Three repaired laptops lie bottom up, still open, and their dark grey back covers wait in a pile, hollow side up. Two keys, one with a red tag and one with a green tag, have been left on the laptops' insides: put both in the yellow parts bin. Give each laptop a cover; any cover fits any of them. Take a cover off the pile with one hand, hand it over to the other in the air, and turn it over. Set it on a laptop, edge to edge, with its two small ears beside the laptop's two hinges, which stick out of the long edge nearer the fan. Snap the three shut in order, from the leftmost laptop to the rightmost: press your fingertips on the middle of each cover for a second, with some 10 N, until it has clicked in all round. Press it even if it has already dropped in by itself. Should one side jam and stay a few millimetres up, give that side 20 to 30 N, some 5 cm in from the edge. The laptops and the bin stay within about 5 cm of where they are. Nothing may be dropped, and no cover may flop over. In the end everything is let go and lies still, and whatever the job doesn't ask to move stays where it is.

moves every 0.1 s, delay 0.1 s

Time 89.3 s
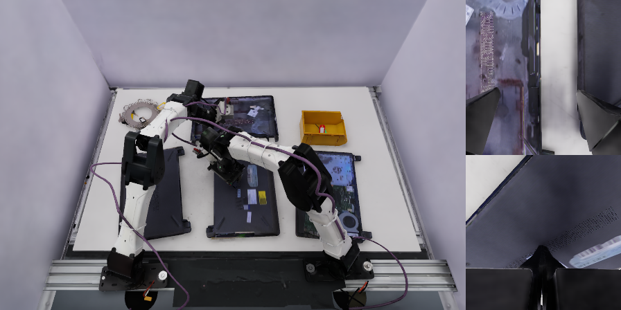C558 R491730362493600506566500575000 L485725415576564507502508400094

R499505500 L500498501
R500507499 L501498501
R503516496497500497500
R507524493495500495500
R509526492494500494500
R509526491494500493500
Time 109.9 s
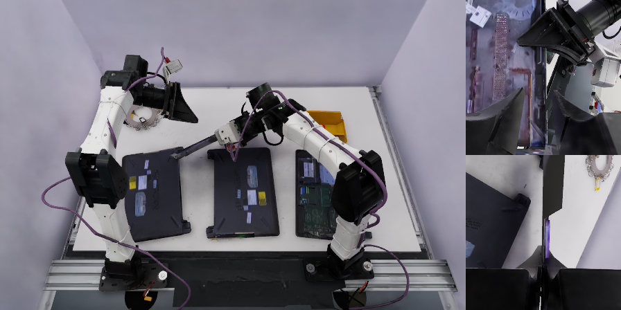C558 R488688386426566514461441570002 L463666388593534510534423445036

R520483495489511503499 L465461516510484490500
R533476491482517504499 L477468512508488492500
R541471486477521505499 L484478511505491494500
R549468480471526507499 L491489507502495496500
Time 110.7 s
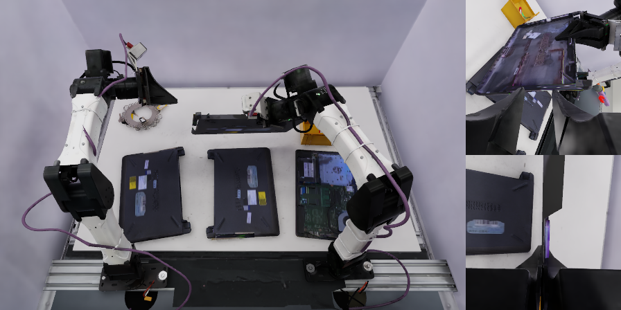C558 R514671385428564526504466594002 L453655394593523528535427442036

R550491466459530515499 L496500498498498500500
R547496466459529517499 L496500498498498500500
R545499467459528519499 L498499498
R542505467459527521499 L499499498
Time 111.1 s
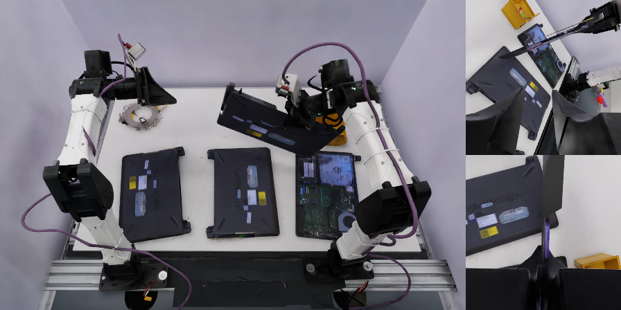C558 R535668381429563532542502591002 L452655394593523528535426443036

R540512467459526523499
R538521467459525526499
R537527466459524529499
R536529467462524531499
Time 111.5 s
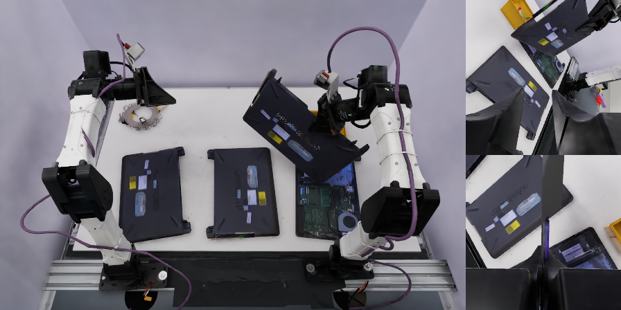C558 R551673376428560535561532572002 L452654393593523529535426443036

R534529469464524533499
R531531469467525536500
R529531471470525537499
R524531473473524537499
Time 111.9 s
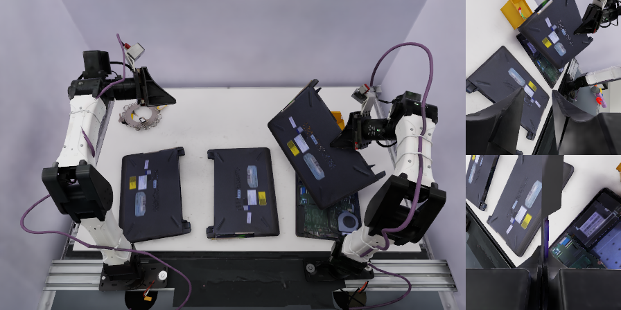C558 R570685369426551544567564538002 L452654393593523529535426443036

R521527477476523536499
R515522479480521535499
R512518481483520534499
R507514483486517531499
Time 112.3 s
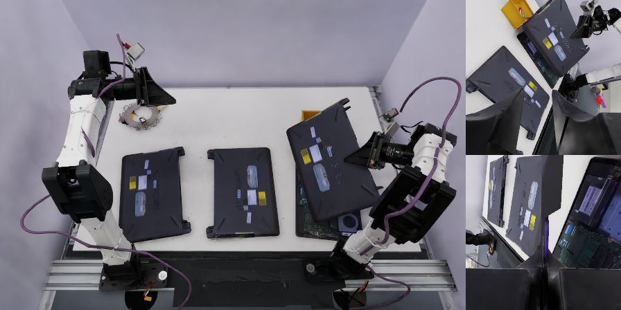C558 R580694363428543554558581513002 L452655393593523529536426443036

R505511485488516529499
R500506489490512526499
R497502491492510524499
R493498494494507520499
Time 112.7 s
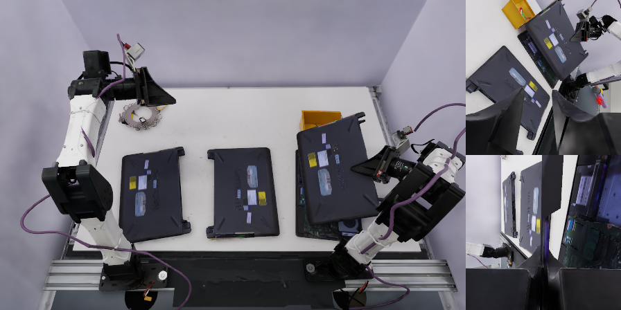C558 R584698360430538560550587503002 L452655393593523529536426444036

R490496495495505518499
R489495496496503517499
R489494497496503516499
R489494497496503516499
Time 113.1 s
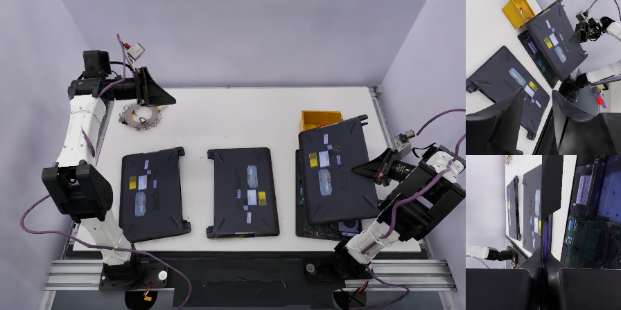C558 R584699360430537561548588502002 L452655393593523529536426444036

R489494496495503516499
R490495496495503515499
R492494496495502511499
R494494497497501507499
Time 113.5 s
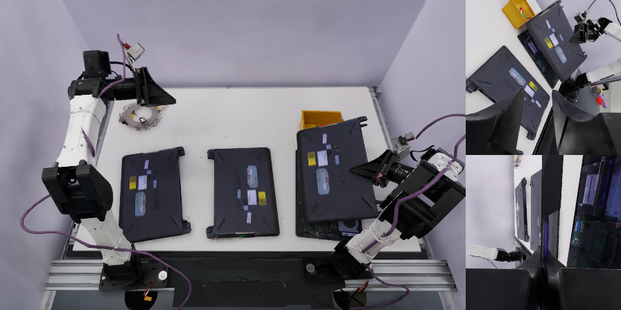C558 R582699359428531562539592499002 L452655393593523529536426444036

R496494498498500504499
R497497499
R498499499
hold
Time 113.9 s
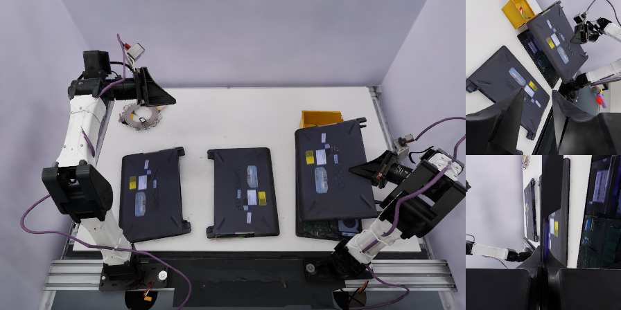C558 R581697359427529562535594497002 L452655393593523529536426444036

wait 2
R502506497
R502510495
R503520491500500500499
R503528488
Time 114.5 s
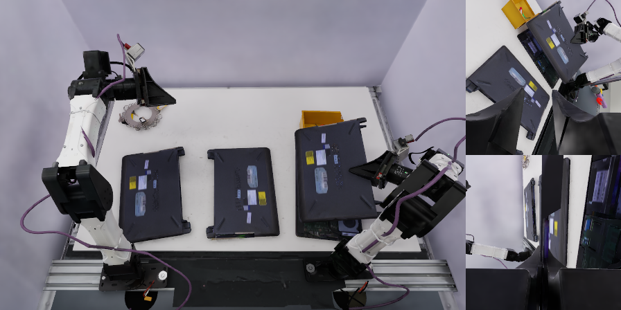C558 R581698358427528562535594498002 L452655393593523529536426444036

R503533489500500501499
R502535491
R502535492502500497499
R502532493502500496499
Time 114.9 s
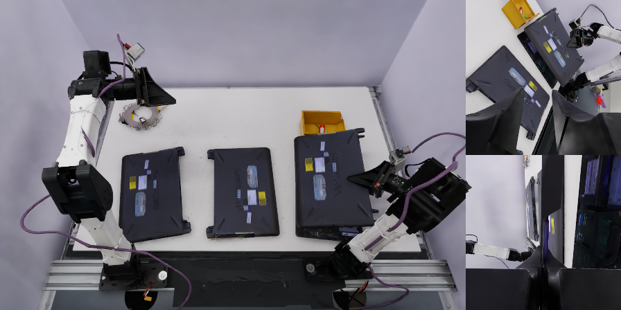C558 R581708355427525563529596495002 L452655393593523529536426444036

R503526495502500496499
R504523496502500495499
R503521497502500496499
R503519496502500496499
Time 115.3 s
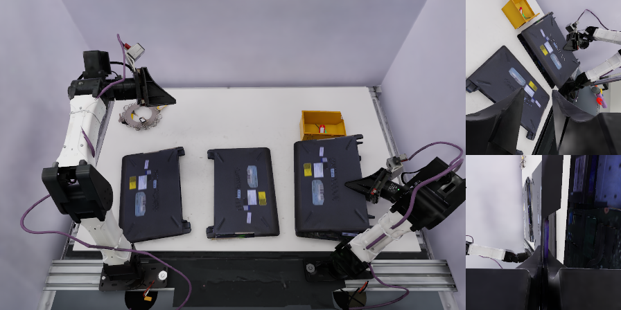C558 R581713354428525564529596496002 L452655393593523529536426444036

R503518497501500497499
R502514497501500497499
R502514497501500497499
R501514498501499497499
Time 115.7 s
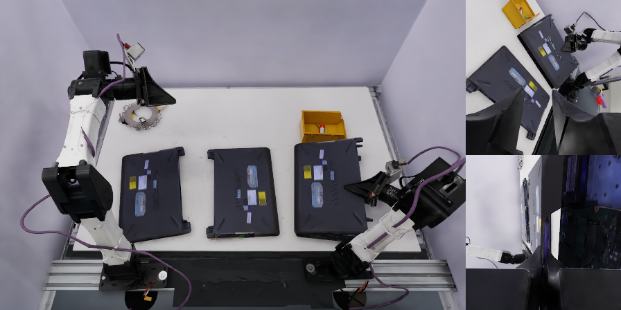C558 R582716353428525565530595496002 L452655393593523529536426444036

R502515498
R501513498
R501509498
R501507498
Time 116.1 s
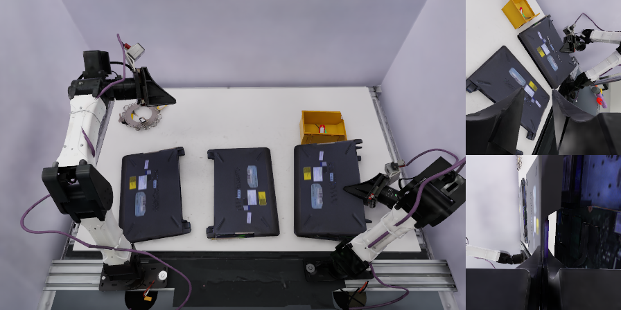C558 R582718353428524565530595497002 L452655393593523529536426444036

R501506498
R501506498
R501506498
R501505498
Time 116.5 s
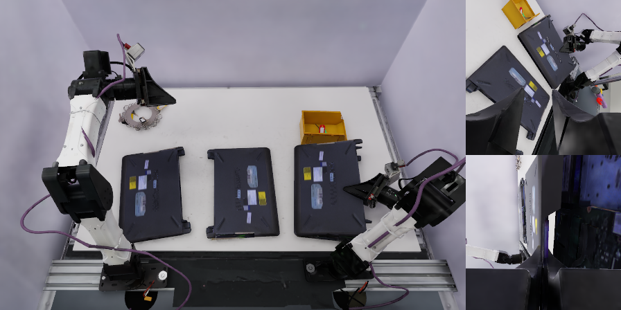C558 R582718353428525565531595498002 L452655393593523529536426444036

R500504498
R500504498
R499503497
R499502498
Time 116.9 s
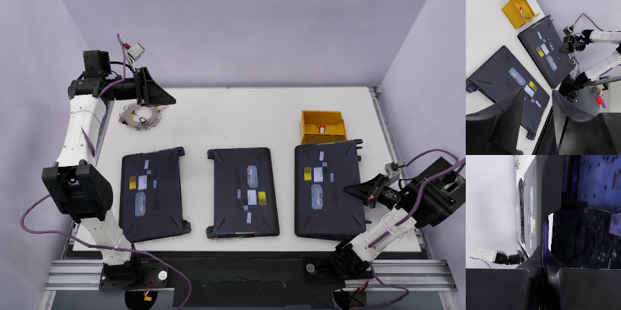C558 R582719353429525565531595498002 L452655393593523529536426444036

R499501498
hold
hold
hold
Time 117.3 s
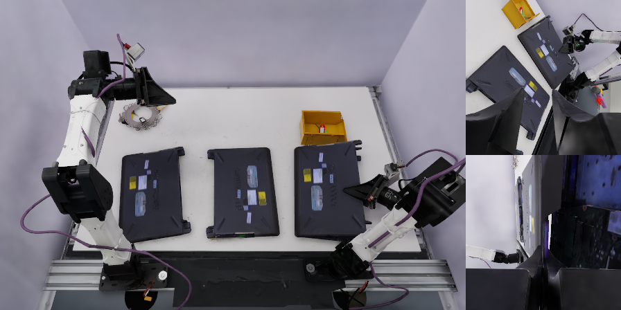C558 R582720353428526565532595497002 L452655393593523529536426444036

hold
hold
R500499500500501500540
R500499500500501500540
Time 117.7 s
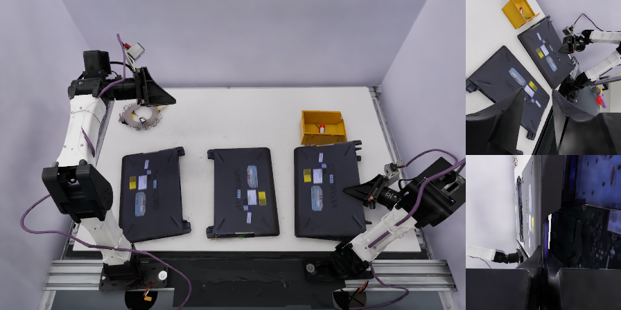C558 R582720353428526565532595497008 L452655393593523529536426444036

R500499500500501500540
R501499501500501500540
R501499501500501500540
R501499501500500500538
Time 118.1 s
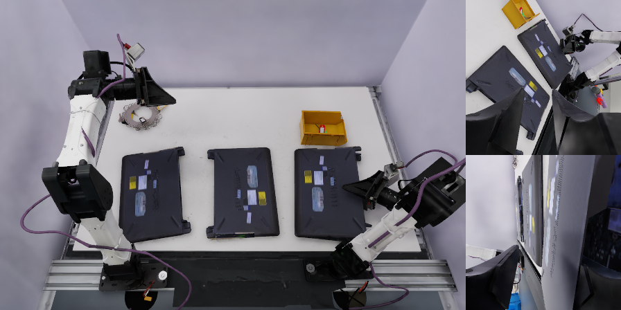C558 R582720352428526565531595497078 L452655393593523529536426444036

R501499501501500500517
R501499501501500499509
hold
hold
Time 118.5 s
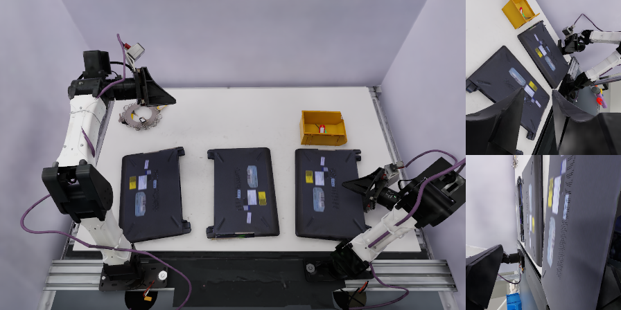C558 R582720353428526565531595497094 L452655393593523529536426444036

hold
R501500500
R501501500
R501502500500499498500
R501503499
R501503499
R501504499500499497500
R503504498501500496500
R505503498501502495500
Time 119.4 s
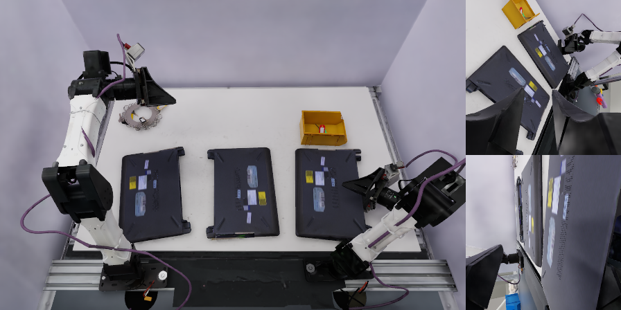C558 R582720353429526565533595497094 L452655393593523529536426444036

R506503497501503495500
R507503497500504494500
R509504496501505493500
R511504496501506492500
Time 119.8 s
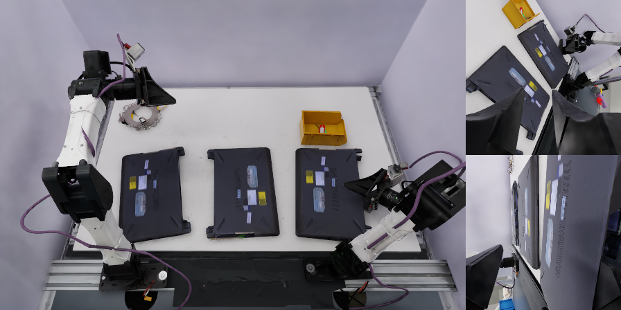C558 R584719352433528569537593498094 L452655393593523529536426444036

R514505495501508491500
R515505496501508491500
R516506496502509491500
R517506496503510492500
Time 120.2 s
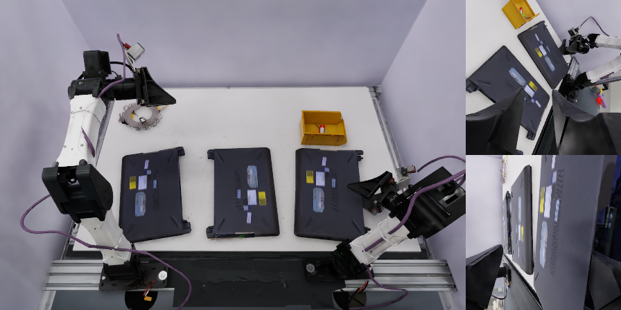C558 R589719351444531576544590496094 L452655393593523529536426444036

R517506496504512493500
R518505497505513494500
R518502498506513494500
R519499500508513494500
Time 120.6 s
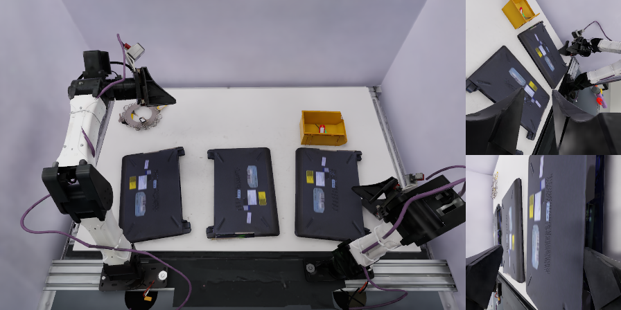C558 R593720348455533583549587493094 L452655393593523529536426444036

R516486502508511492500
R513475503507509490500
R503465506499501486500
R495462508491495485500
